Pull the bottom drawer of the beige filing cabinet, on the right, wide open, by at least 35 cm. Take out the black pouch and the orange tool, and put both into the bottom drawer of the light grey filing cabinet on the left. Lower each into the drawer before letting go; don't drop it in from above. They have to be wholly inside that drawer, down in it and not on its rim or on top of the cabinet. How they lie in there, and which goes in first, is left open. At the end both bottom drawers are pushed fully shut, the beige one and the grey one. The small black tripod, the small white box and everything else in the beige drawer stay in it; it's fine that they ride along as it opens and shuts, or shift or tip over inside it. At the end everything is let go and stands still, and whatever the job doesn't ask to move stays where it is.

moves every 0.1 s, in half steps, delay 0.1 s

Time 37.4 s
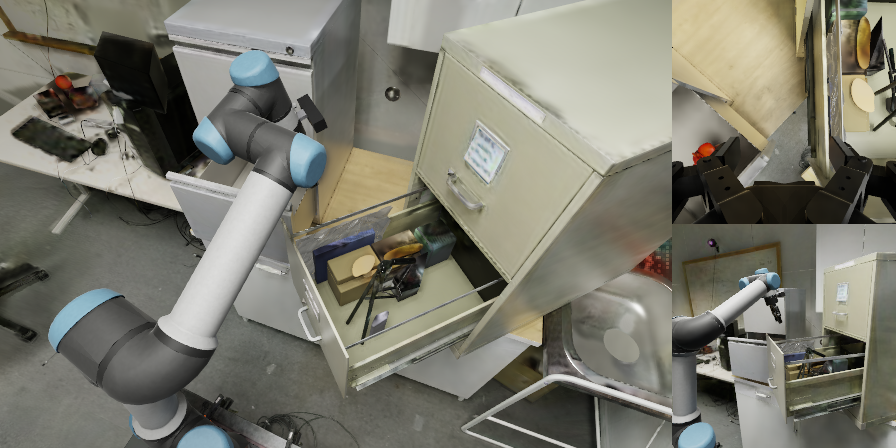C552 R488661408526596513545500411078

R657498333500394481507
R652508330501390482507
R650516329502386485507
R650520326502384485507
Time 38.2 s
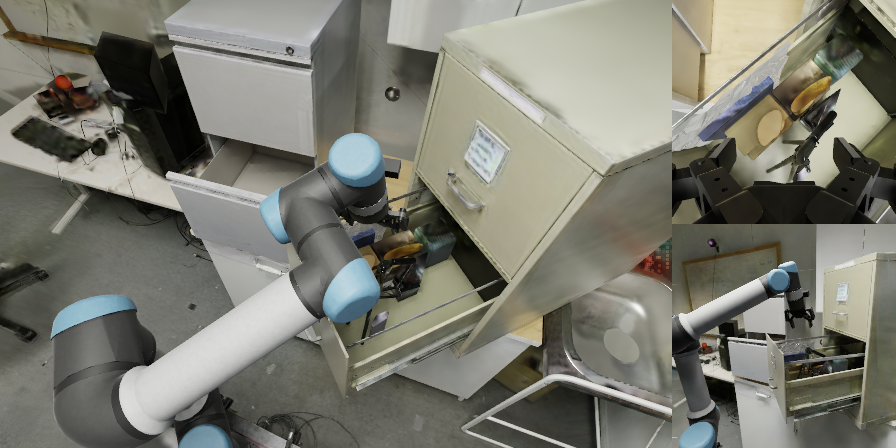C552 R524663371516593532597492475085

R631576395507404497500
R619596427508416502500
R601612468508434510500
R586624501508448514500
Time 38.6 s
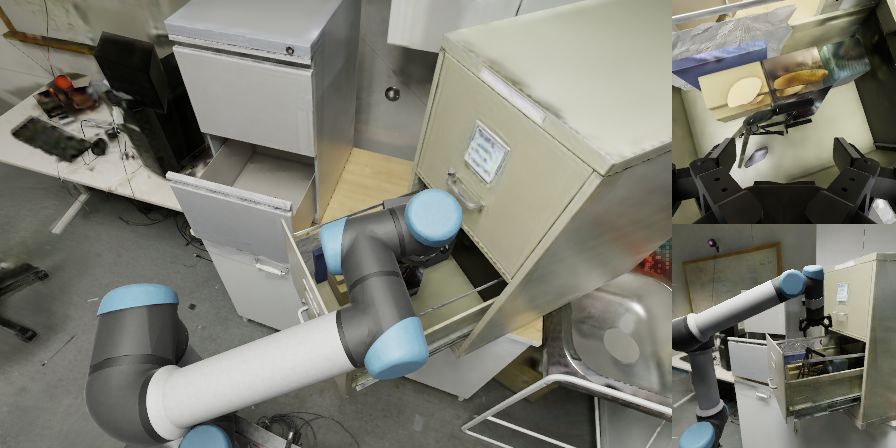C552 R540672357503592538598491515085

R578630526507460519500
R571632541505466522500
R564628546505472522500
R558624547505474522500
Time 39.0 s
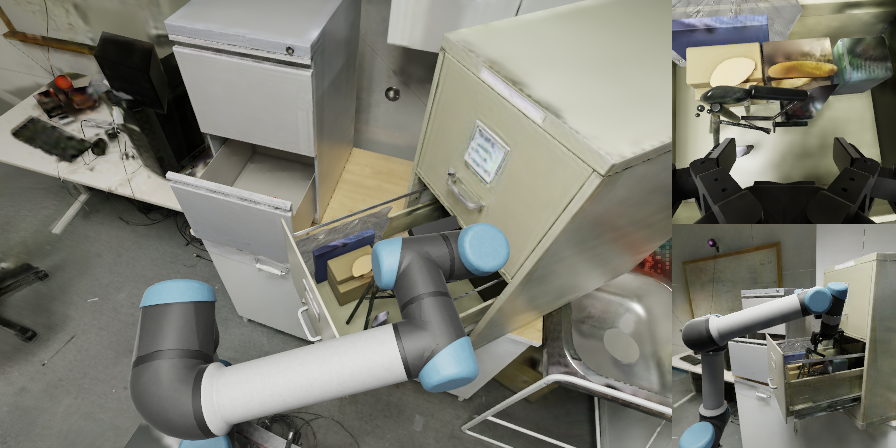C552 R550688359488591540594497534085

R544600539504480516500
R534580530504484512500
R521550520503490507500
R512528514502494504500
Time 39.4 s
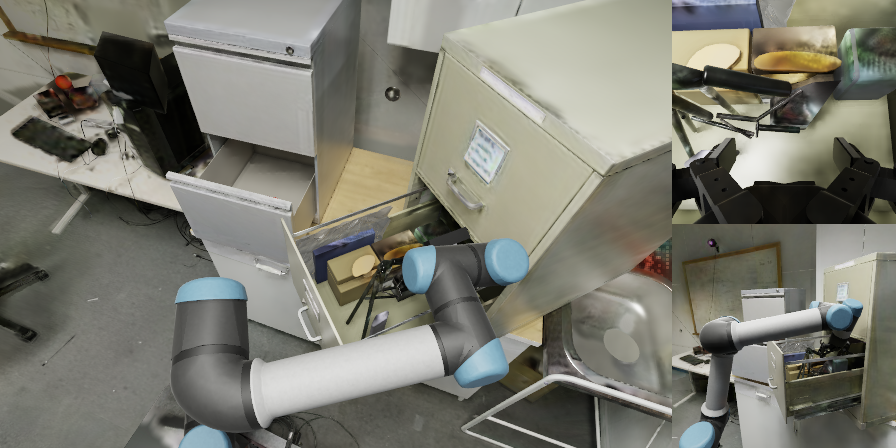C552 R556701363477589540591504542085

R506512509
R503504507
R501500505
R501498503
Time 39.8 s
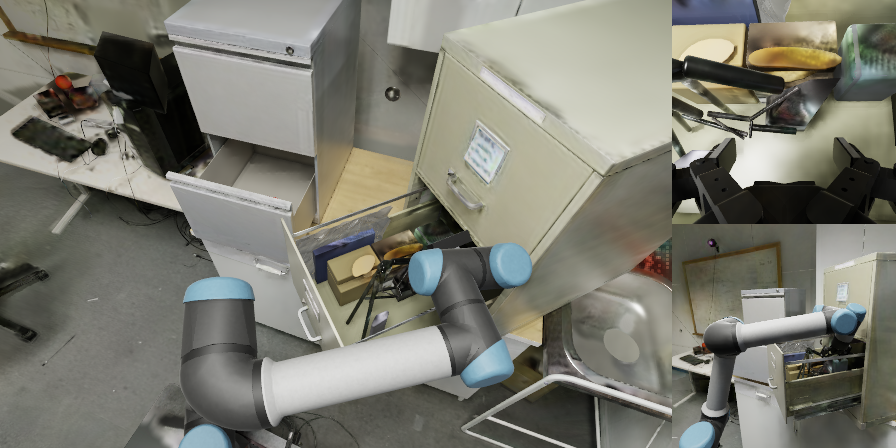C552 R557704364475588540590505543085

R501496503
R501496503
hold
hold
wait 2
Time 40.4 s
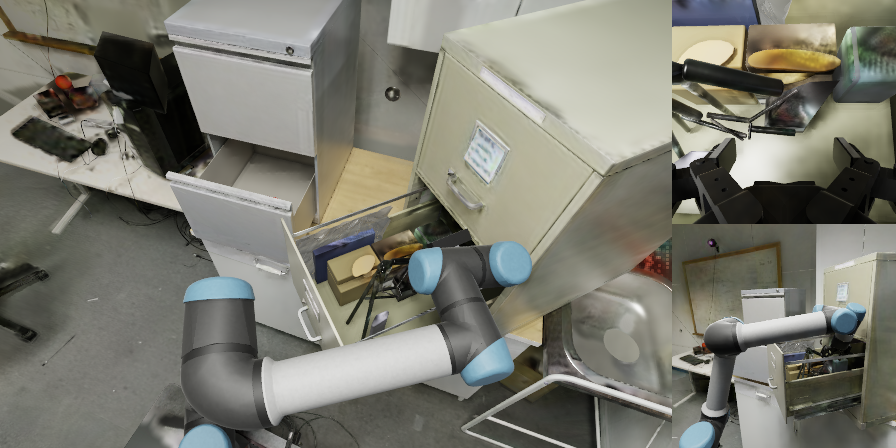C552 R557704365476588540590505544085

hold
R498512503499498502500
R498522508
R495548520498494503500
R491570530497492505500
R484588537497492505500
R478598540497494505500
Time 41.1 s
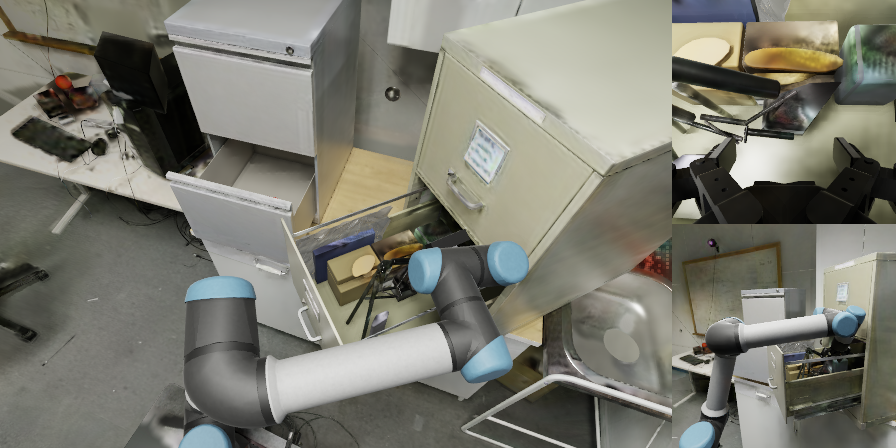C552 R557708367474588540589506545085

R474596538
R473592537
R474582531
R476574528
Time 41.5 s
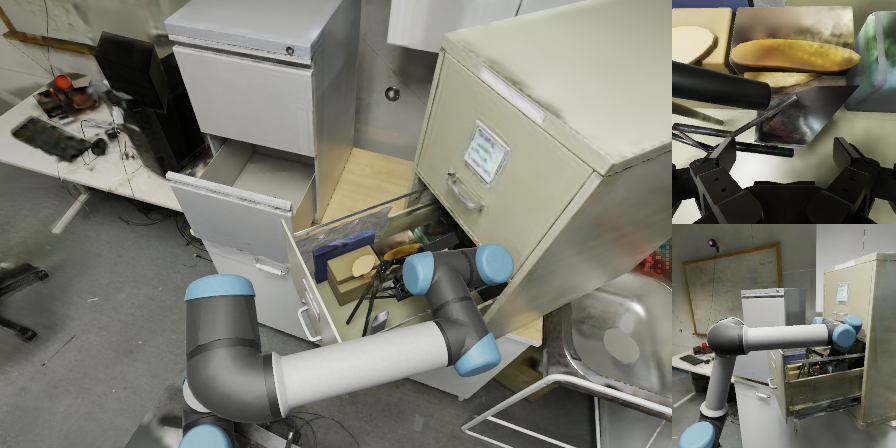C552 R554719372472588538588507547085

R479560523
R481552519
R486536512
R490524508
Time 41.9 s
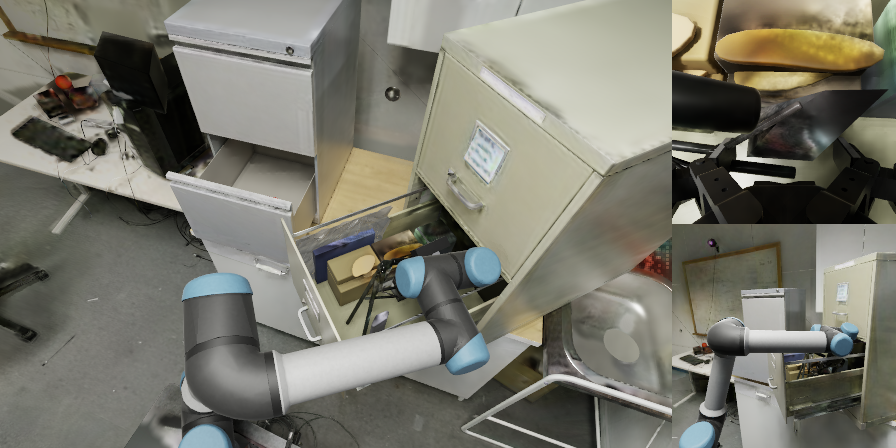C552 R552726375472588538588507547085

R492516505
R495510501
R496506500
R496506500
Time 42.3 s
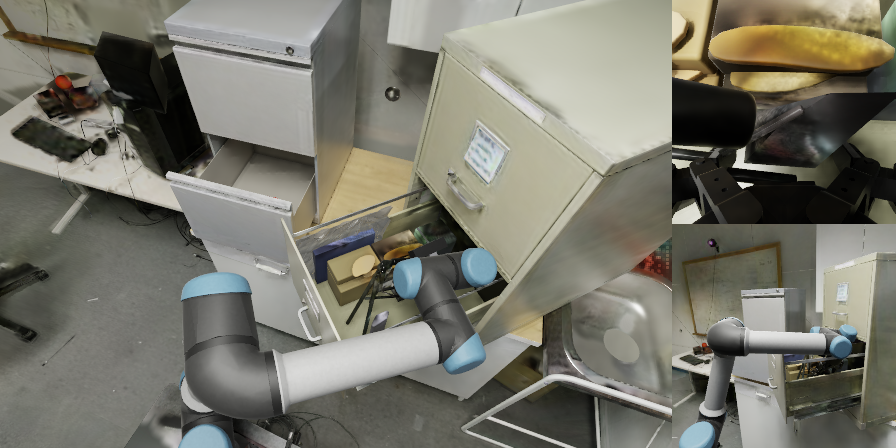C552 R551728376472588538588507547085

R496504500
hold
hold
hold
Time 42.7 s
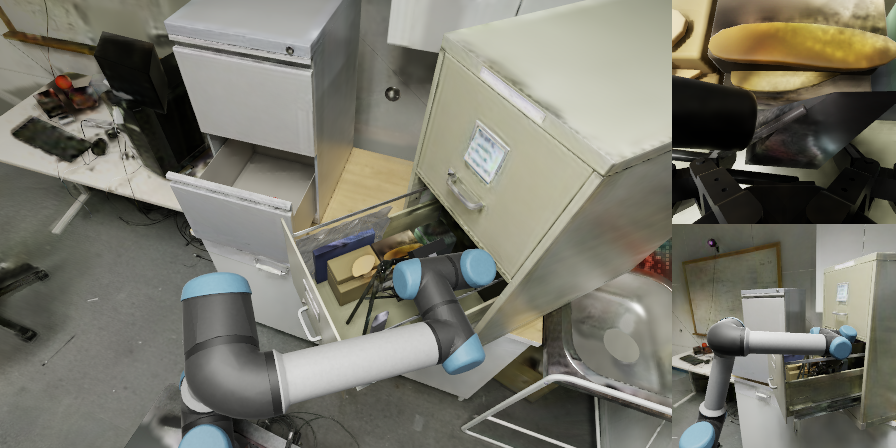C552 R551728376472588538588508547085

hold
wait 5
R503498499500500500460
R503498499500500500460
R503498499500500500460
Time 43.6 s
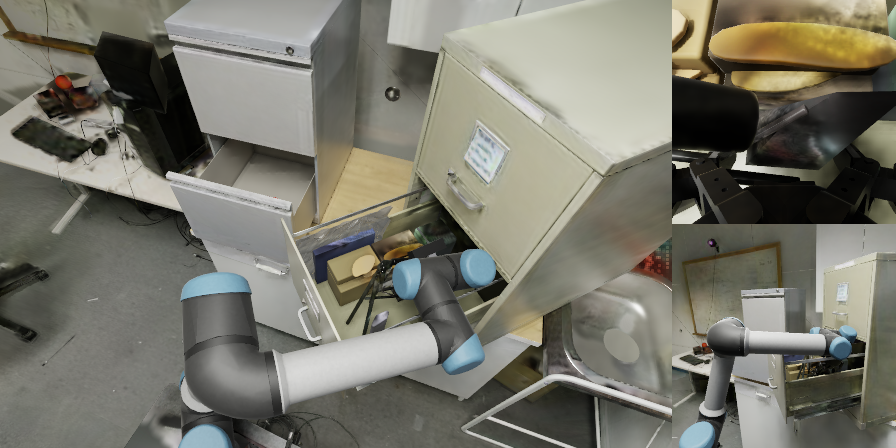C552 R551729376471588538588508547085

hold
R503500499500500500460
R500502500500500500460
R500502500500500500460
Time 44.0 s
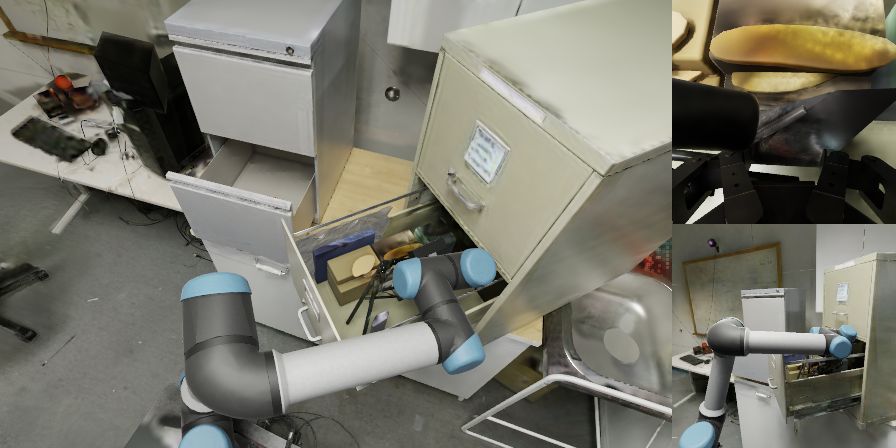C552 R551728376472588538588508547053

R500502500500500500460
R510494499500502496460
R517484499502504492460
R533470499502508485490
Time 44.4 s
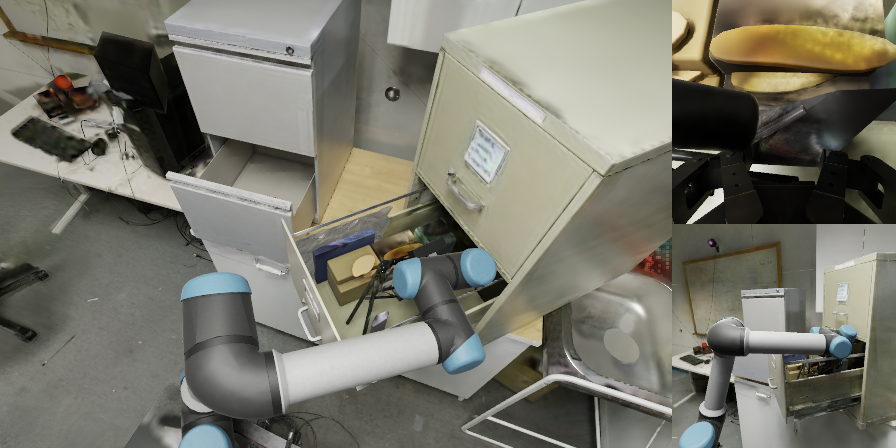C552 R551728376472588538588508547052

R549456497501510479490
R564440494499516471490
R575430492497518463490
R568412480493520461490
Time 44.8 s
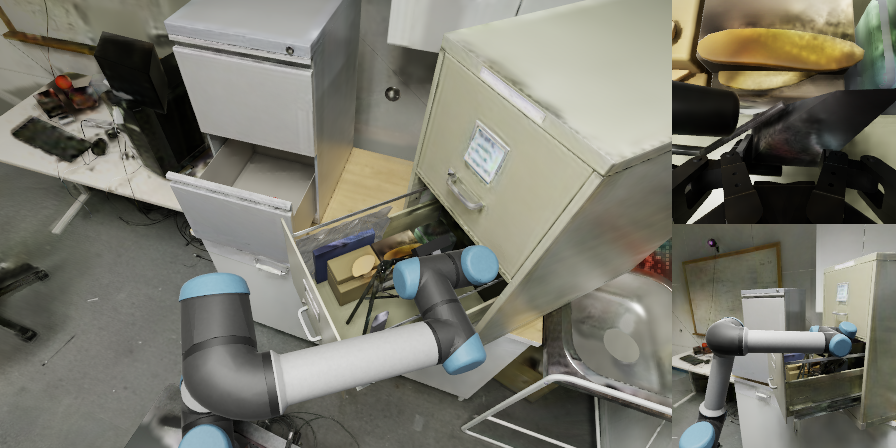C552 R556724376480590539590501544052

R557398471491522457490
R545376445489522453490
R536360421486522450490
R520350414488526451490
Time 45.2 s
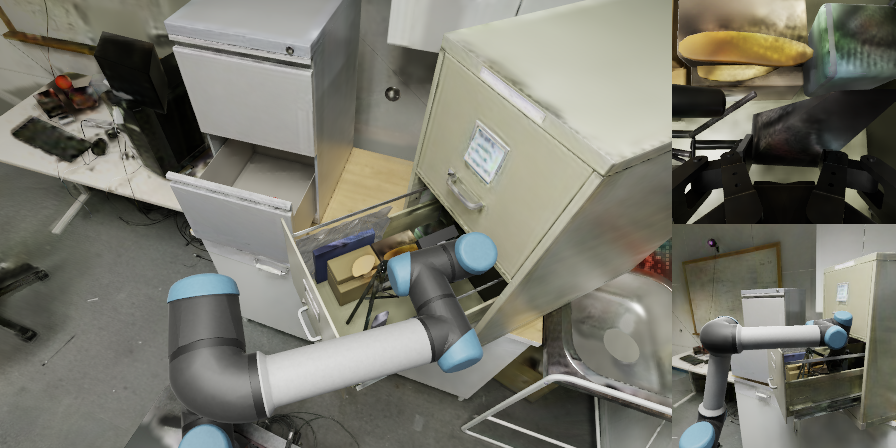C552 R563713372499593537592487536052

R504346412489530453490
R472338430492538463490
R444330445494546471490
R413326471500554481490
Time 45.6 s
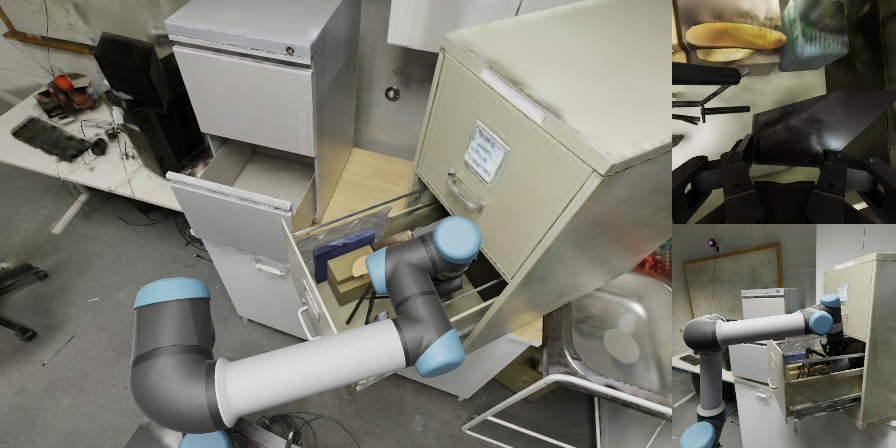C552 R565695363521593531592471526052

R389324491503562488490
R365332521508566495490
R348344543512568500490
R334370570517570506490
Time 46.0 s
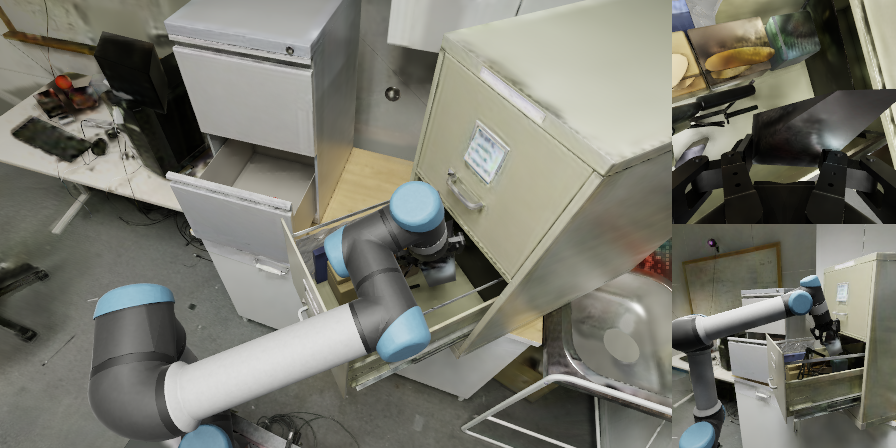C552 R553675361533591525594465504051

R326394591522568511490
R322420609525568513490
R319440622527566517490
R316454630529564518490
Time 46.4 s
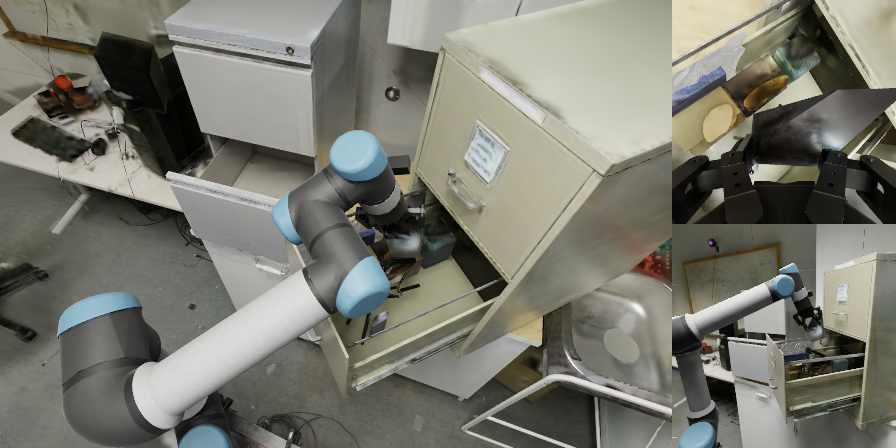C552 R533662372536591522592470474051

R314464633531564519490
R314470633531564519490
R314474633531564519490
R316480634531564519490
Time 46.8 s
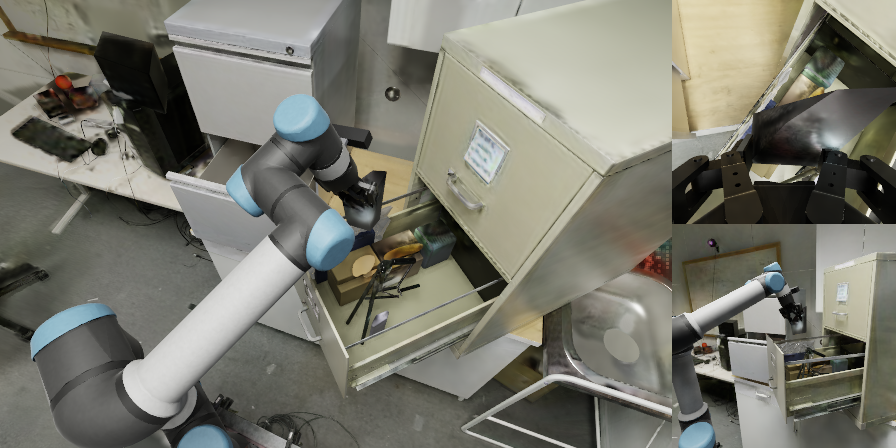C552 R511657388535591524583482447051

R315482636531564519490
R315484636531564519490
R315486636531566519490
R315488636531566519490
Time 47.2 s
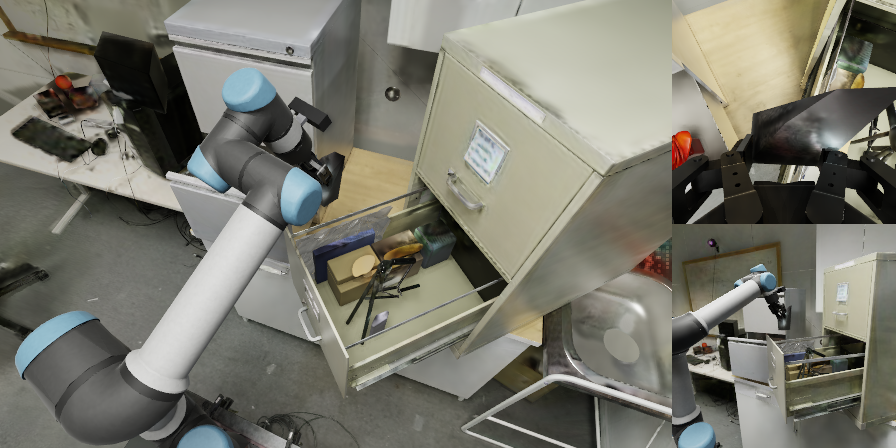C552 R489655404534590526567496426051

R315488636529566518490
R317490637532566517490
R317490637532566517490
R319496636531566514490
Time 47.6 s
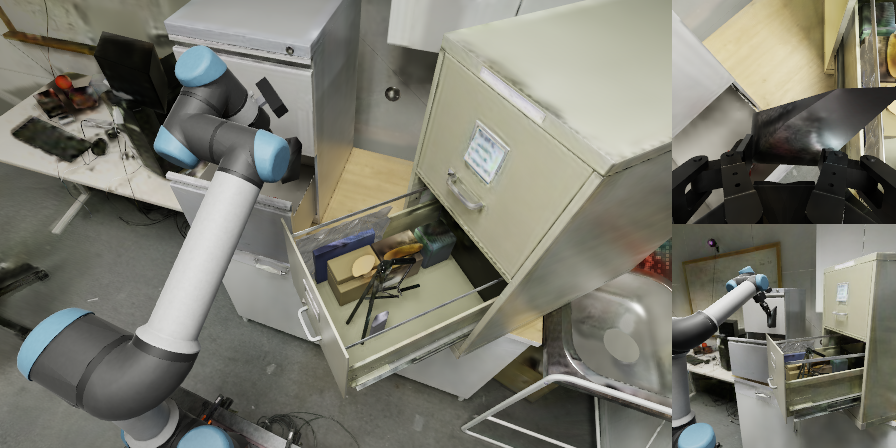C552 R468654421535589528544511411052

R323500634531564514490
R335514629528560512490
R346526624526554511490
R360546619523548509490
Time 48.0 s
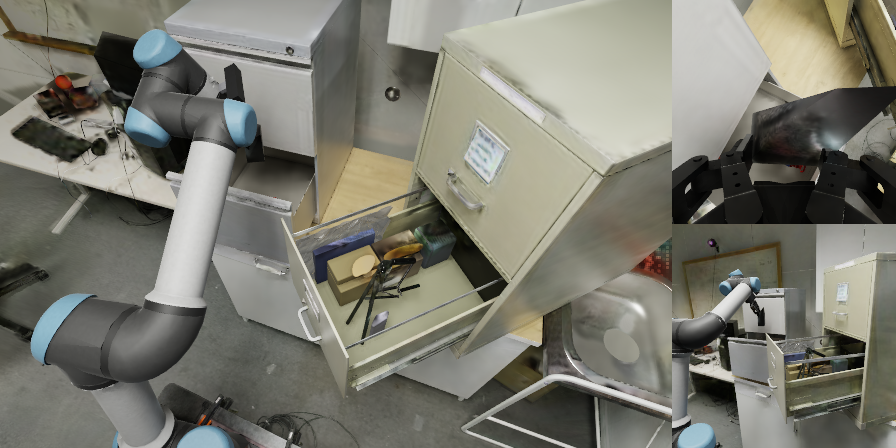C552 R447654437537588529518525405052

R372562614520544510490
R387570605516538508490
R400574596513534506490
R424564576510526503490
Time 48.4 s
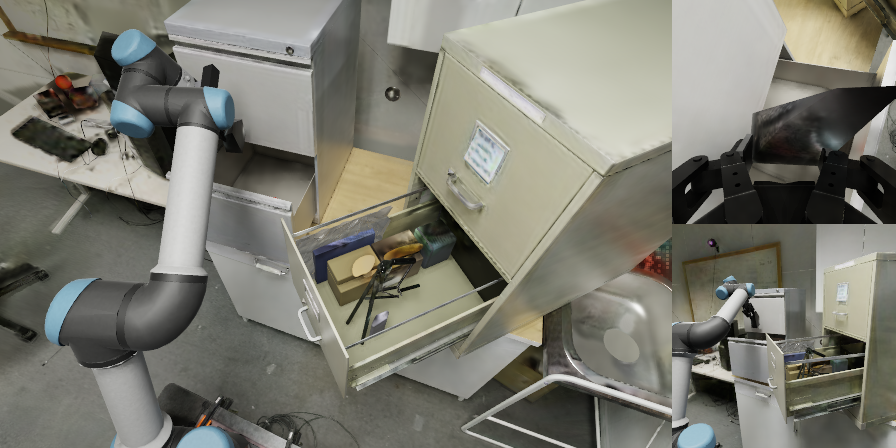C552 R431660451539587530498533406052

R441552558508518502490
R463534538506512501490
R478520522504506500490
R487510513
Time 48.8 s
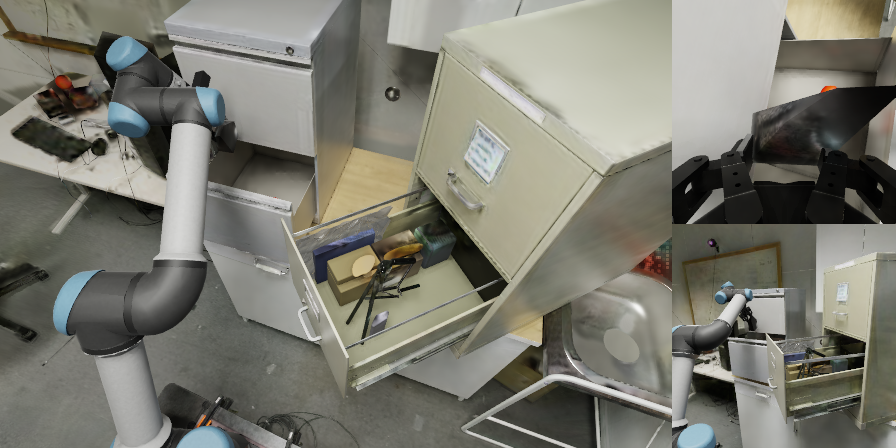C552 R424667459541587529490536407051

R494504506
R495504504
R496502502
R497504501
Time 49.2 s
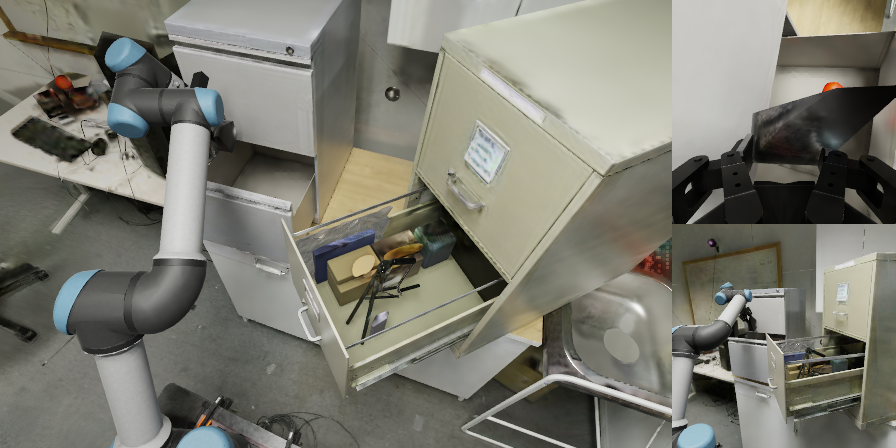C552 R423667460541586530489537408051

hold
hold
hold
hold
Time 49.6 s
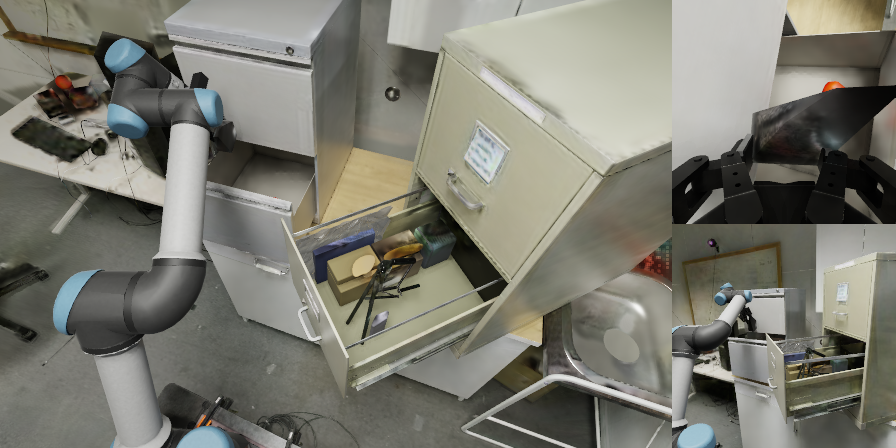C552 R422668460541586530489537408051

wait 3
R501496498
R501510498497502501490
R499524497495502501490
R499562495486506503490
R498600492480508506490
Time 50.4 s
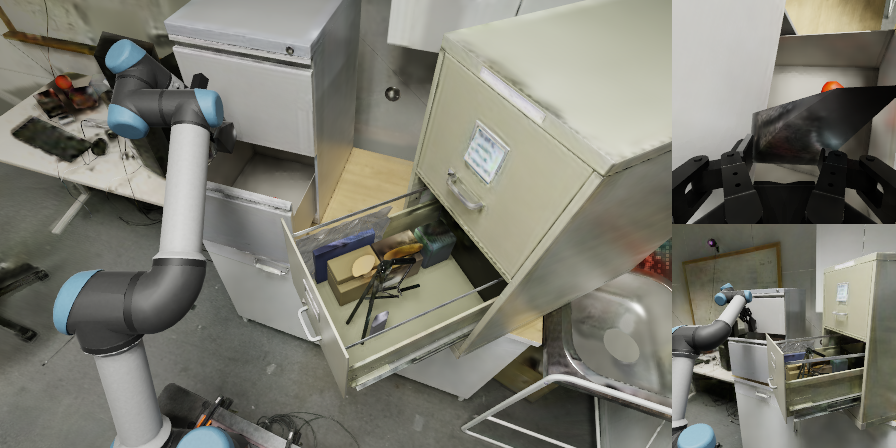C552 R422669460541586529488536408051

R496638491473510510490
R497666489468512511490
R498684487464514513490
R498694487462514512490
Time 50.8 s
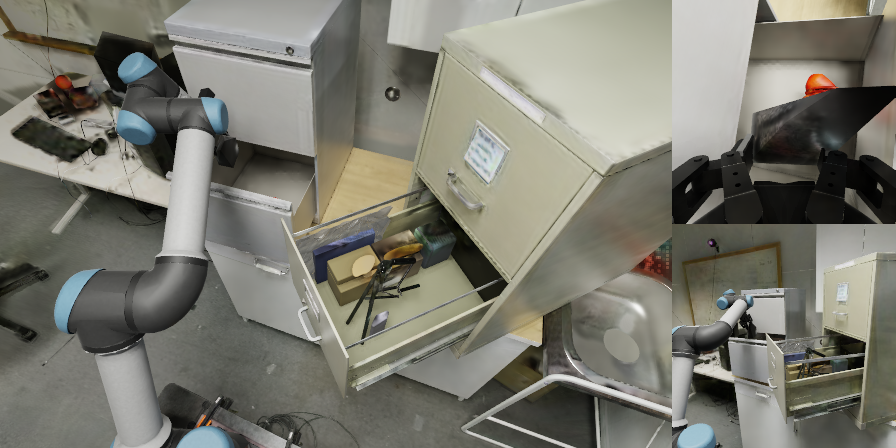C552 R422683458539590519484527405051

R498698485462514512490
R496700484462514512490
R496694484462514512490
R497686482465514512490
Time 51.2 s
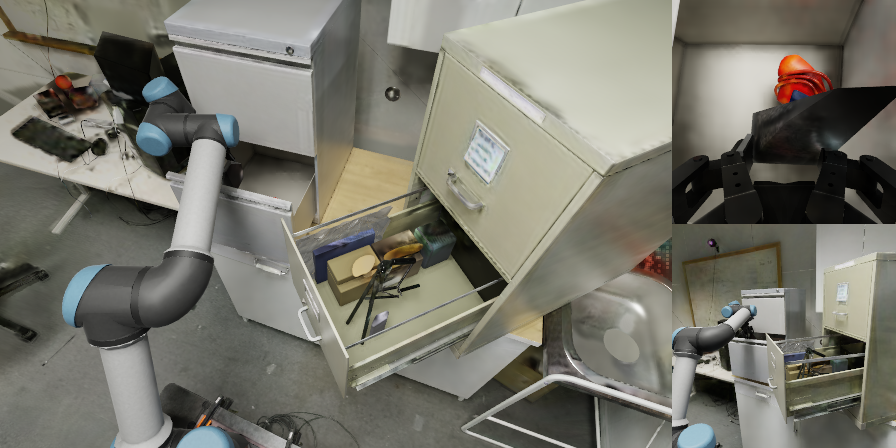C552 R421705457535594503478511403051

R497674482468512511490
R497666482469512509490
R498650485473510510490
R498636485474510508490
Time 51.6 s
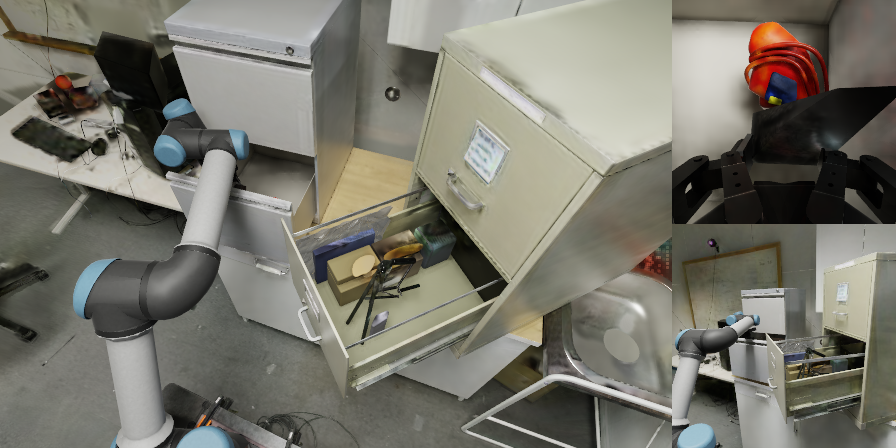C552 R421726455531594489473497404051

R498616487480508506490
R500598488482506506490
R501580491485506505490
R500568493488504504490
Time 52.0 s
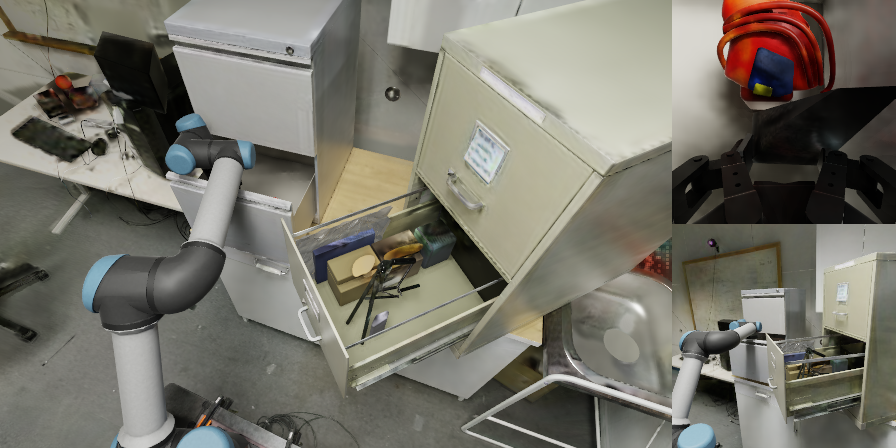C552 R420740453528594479470488405051

R500548496491504504490
R502534497495502501490
R502522497495502501524
R503514499497502501524
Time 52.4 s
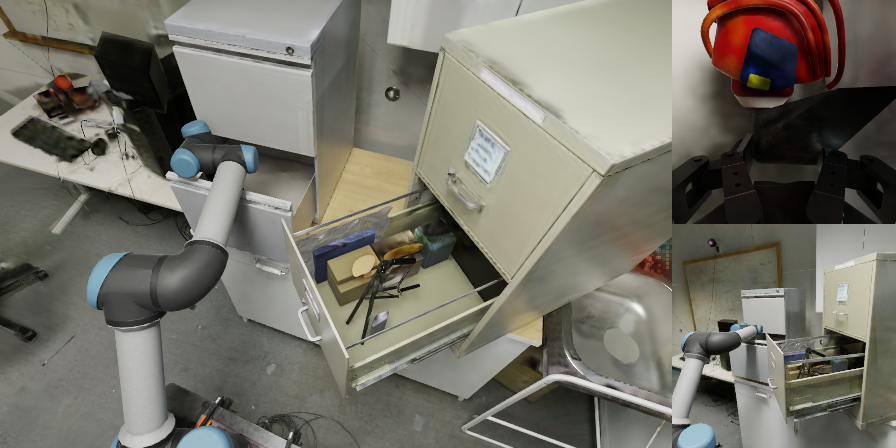C552 R420745453526593476469484406051

R503510499497502501524
R503508499497502501524
R502506501500500500520
R502504501500500500505
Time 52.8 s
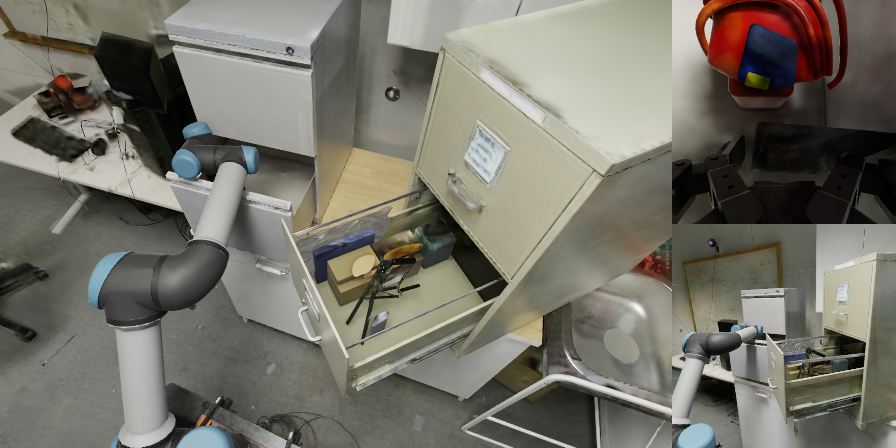C552 R420747452526593474468483407073

hold
hold
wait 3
R496486502503500499495
R495472504505498499495
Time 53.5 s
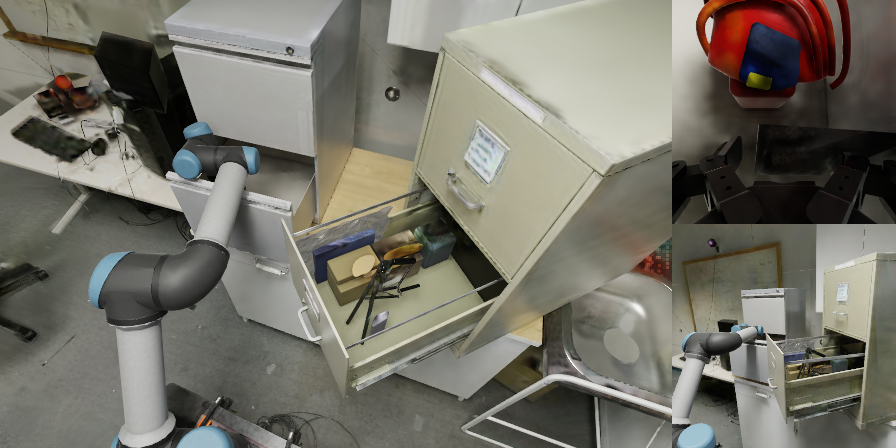C552 R420747453526593475468483407075

R487440511509496496495
R481412516515494495490
R480382521520492494500
R480364521524492491500
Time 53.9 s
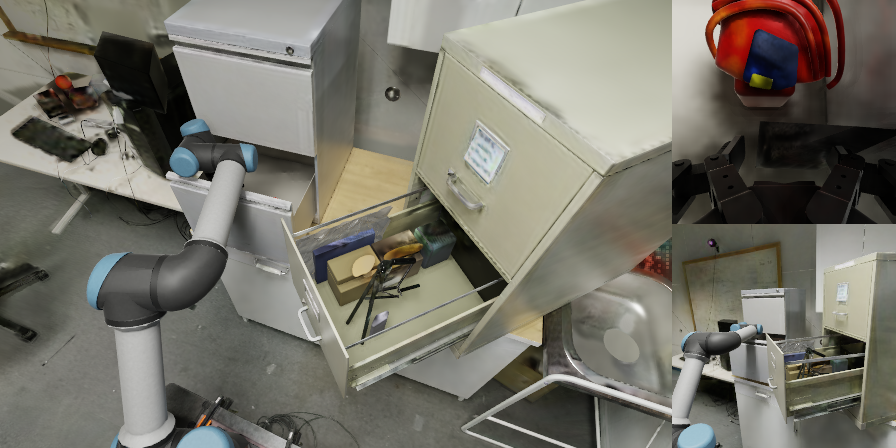C552 R419743454527594477469486406070

R488332521530490490490
R495306520535488488494
R505284519539486489489
R511268516542484488489
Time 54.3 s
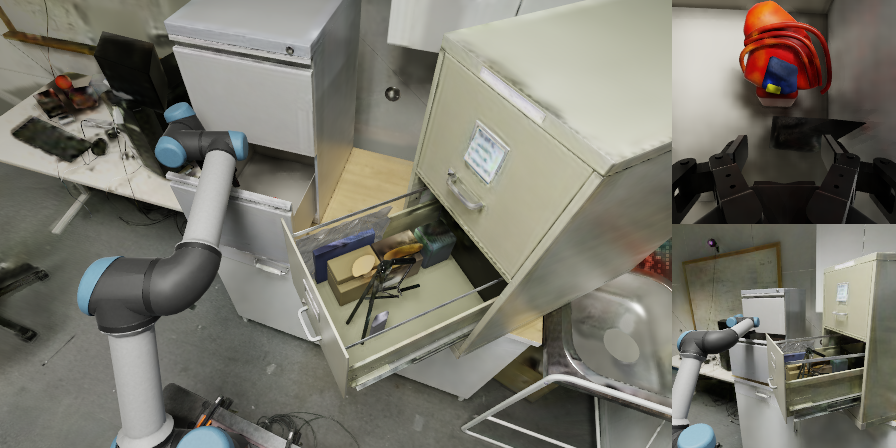C552 R418726456531594489473498404063

R518272509541486487480
R523278505541486487481
R529304483535494488486
R533328464532500489486
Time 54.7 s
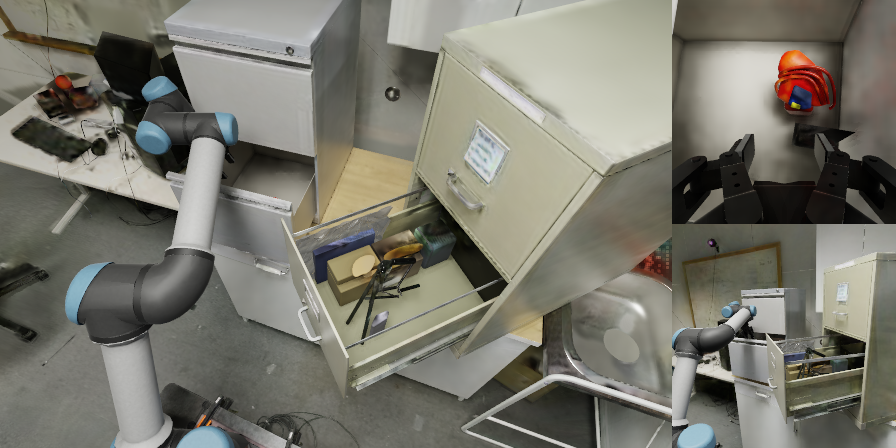C552 R420700458536593506479514403048

R546358425531512491492
R555380393530522493493
R566398356529532494487
R576408328531538495488
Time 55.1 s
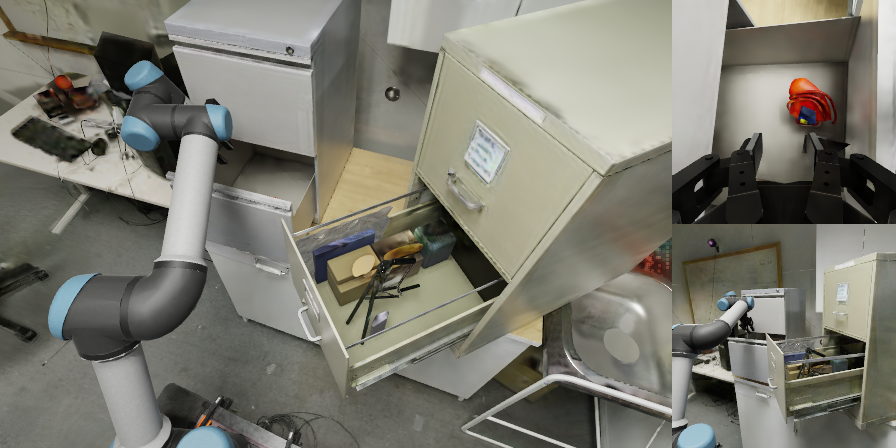C552 R425683451540590516476527407038

R582414311531544495487
R585416301534546495487
R587418295534548495487
R588418293534548495487
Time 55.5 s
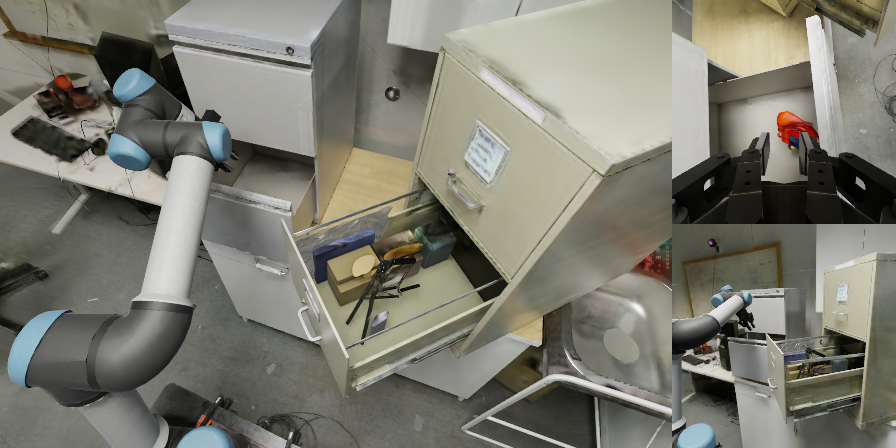C552 R435673430545587520462539416025

R589428292534548495484
R591438291536548494485
R594468295540548492484
R596496299545546487485
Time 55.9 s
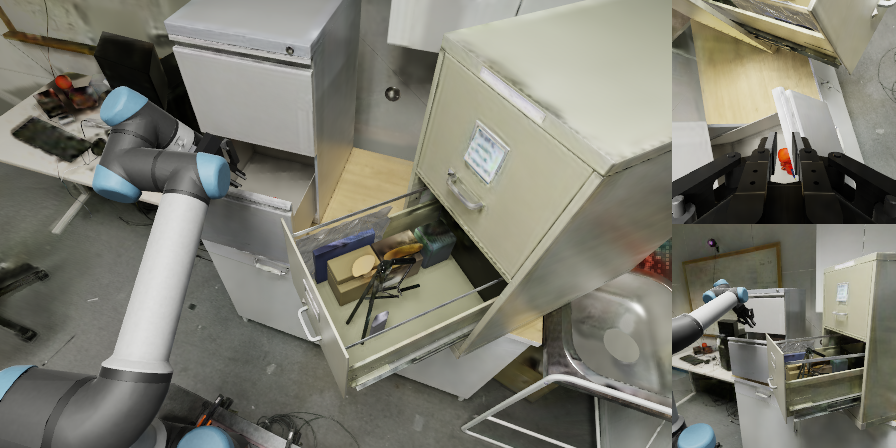C552 R446664406551583522448550431011

R597536309549542485493
R597566316551540482494
R589582337547534480500
R583588356545530480500
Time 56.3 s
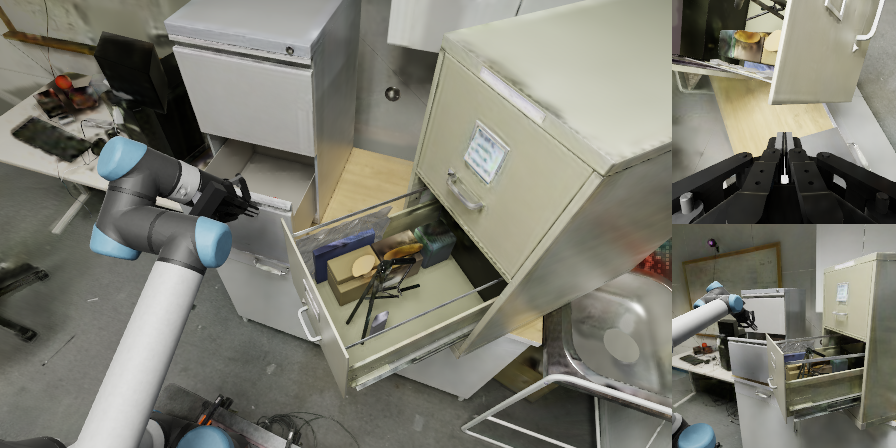C552 R458667383560575527440565453001

R572582396534522483500
R567576431526516488499
R557560464516510493499
R548548487509506496499
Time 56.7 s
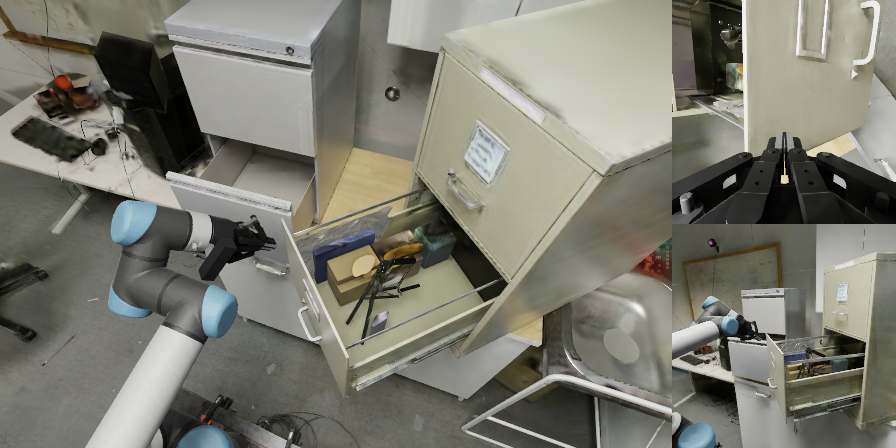C552 R467677370568566531441575469001

R533532496505504499499
R519518500
R510508499
R504502500
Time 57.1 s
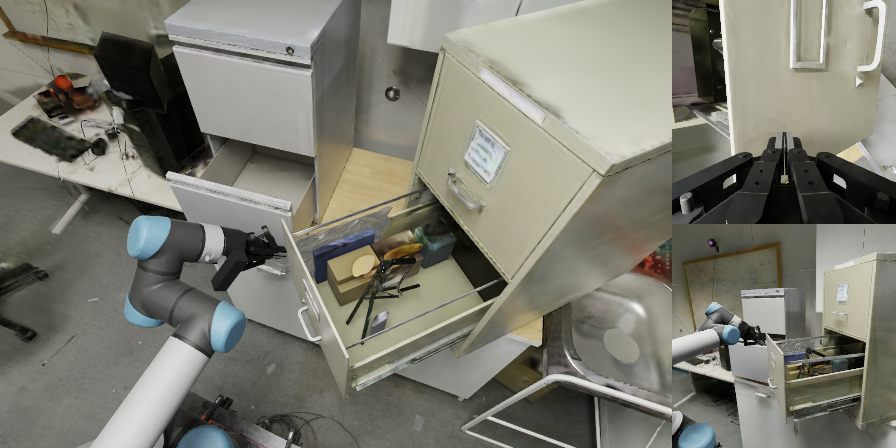C552 R472682368569565532441576473001

hold
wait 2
R504500500
R510500503
R515500507
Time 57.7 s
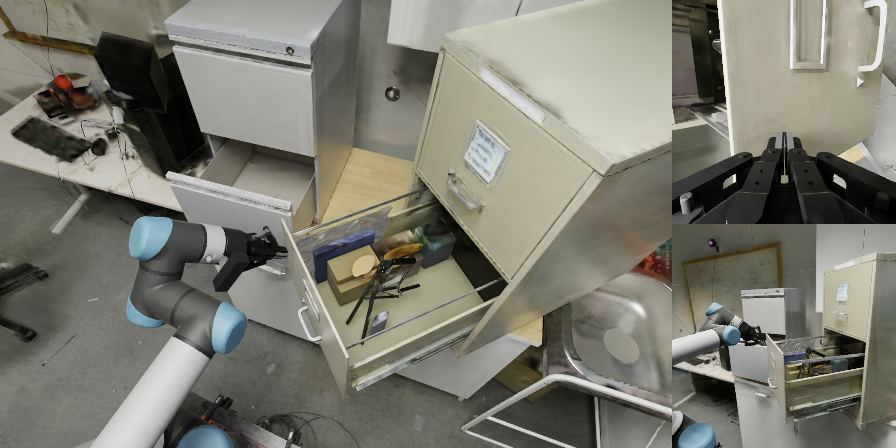C552 R472682369569565532441576473001

R518500509
R522500511
R526498511
R541496518
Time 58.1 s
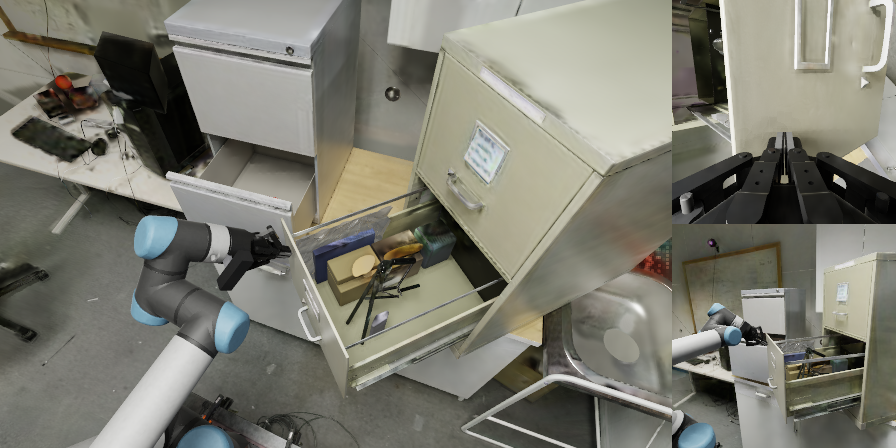C552 R474683369569565532441576473001

R556496527
R584496539
R608496549
R635496563
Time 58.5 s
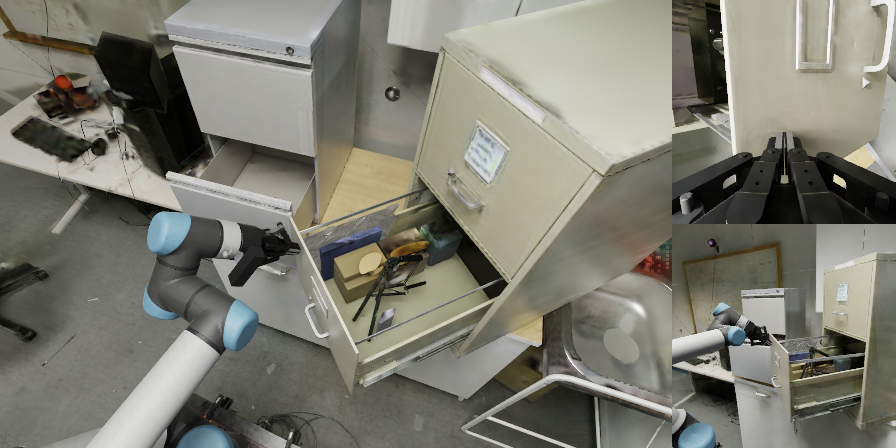C552 R481683372569565532441576473001

R653496572
R668496578
R677496582
R681496584
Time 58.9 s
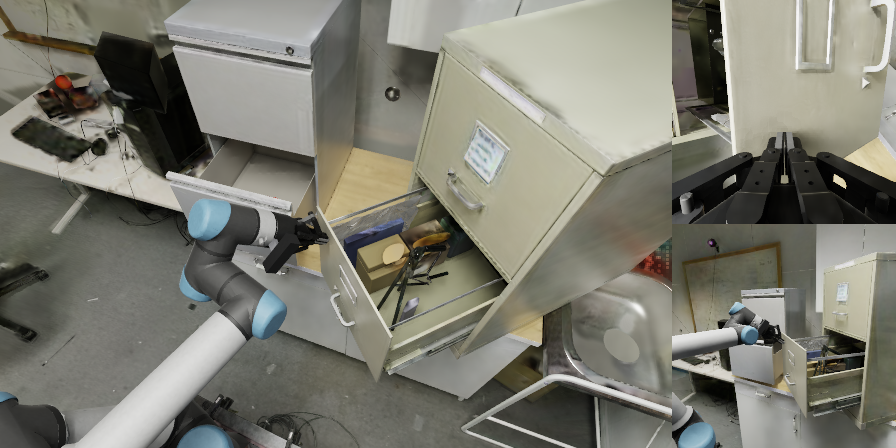C552 R498683380569565532441576473001

R683496585
R684496586
R684496586
R683496585
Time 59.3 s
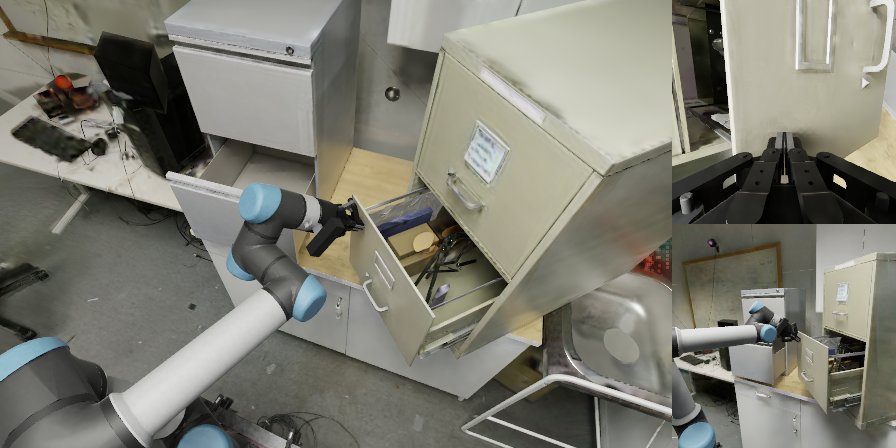C552 R519683390569565532441576473001

R683496585
R666496577
R650496570
R617496554
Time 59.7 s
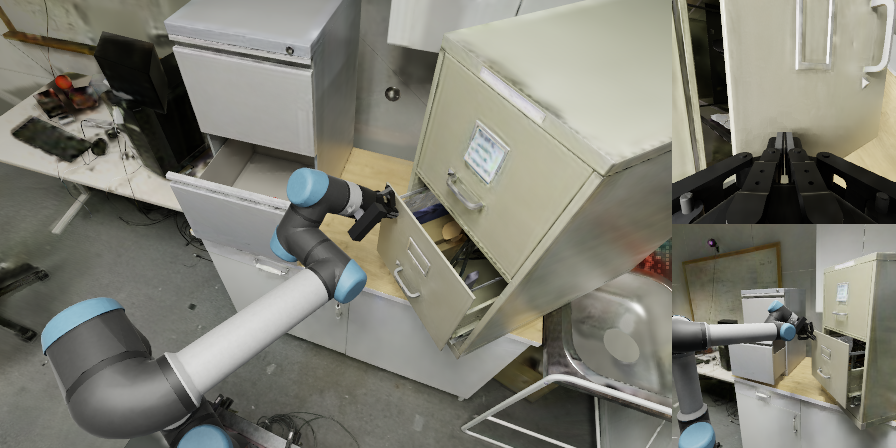C552 R540683400569565532441576473001

R591496543
R567496531
R553496525
R540496519
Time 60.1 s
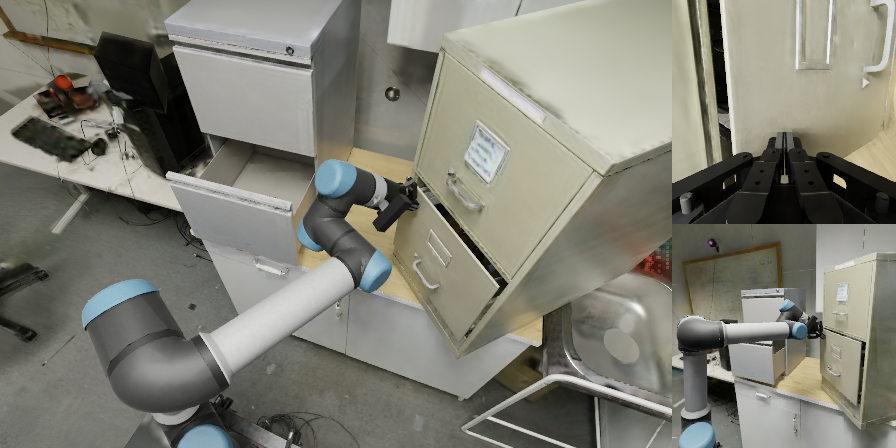C552 R552683405569565532441576473001

R531496514
R523496512
R516496508
R512496507
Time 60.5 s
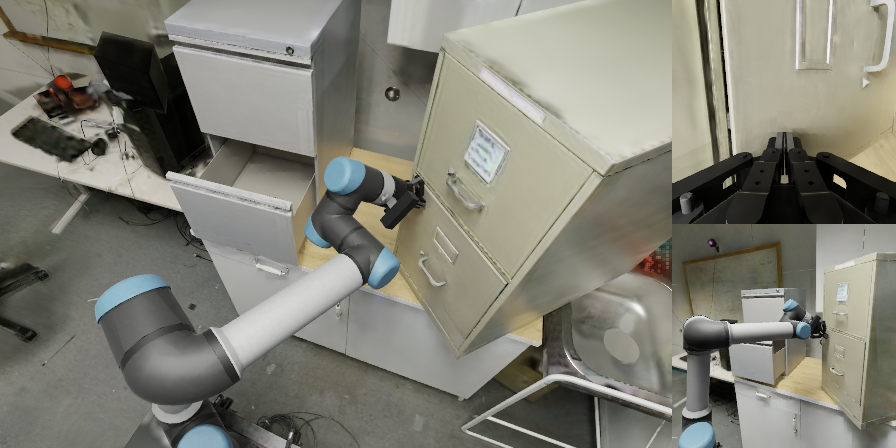C552 R556683407569565532441576473001

R510496506
R510496506
R510496506
R509496505
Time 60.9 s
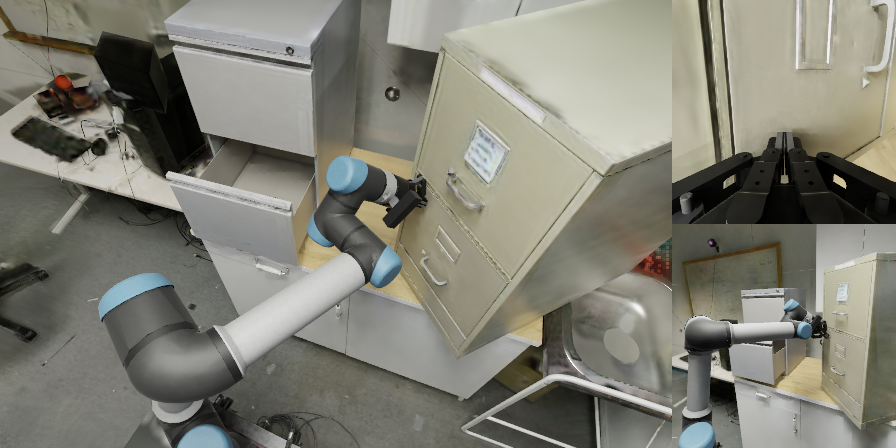C552 R557683408569565532441576473001

R507496504
R500500500
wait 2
R490500497
R478500489
R467498485
